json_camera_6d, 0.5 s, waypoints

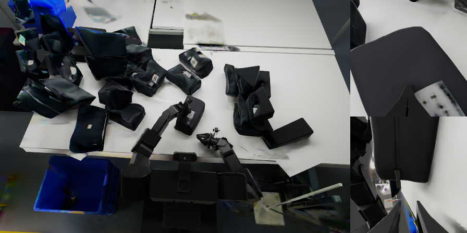R 155 134 1377, -86 -30 42, 20 56 80, 20. L 102 -52 1429, 62 -11 78, 58 73 -36, 0. Camera 1331, -1 -47 -88
{"right": {"position": [0.155, 0.134, 1.377], "rotation": [0.475, -0.771, 0.425, 0.195, 0.563, 0.803], "gripper": 0.020}, "left": {"position": [0.102, -0.052, 1.429], "rotation": [0.528, -0.671, -0.521, 0.579, 0.733, -0.357], "gripper": 0.000}}

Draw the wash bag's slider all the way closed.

{"right": {"position": [0.148, 0.121, 1.375], "rotation": [0.472, -0.782, 0.408, 0.189, 0.541, 0.819], "gripper": 0.020}, "left": {"position": [0.092, -0.032, 1.449], "rotation": [0.559, -0.687, -0.464, 0.579, 0.724, -0.375], "gripper": 0.000}}
